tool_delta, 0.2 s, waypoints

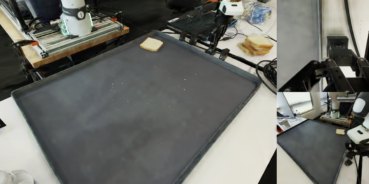R 382 417 740, 1 100 -1, 74 0 67, 30. Camera 466, 2 72 70, 100 -3 0

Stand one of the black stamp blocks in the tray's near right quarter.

R502496444500501500470
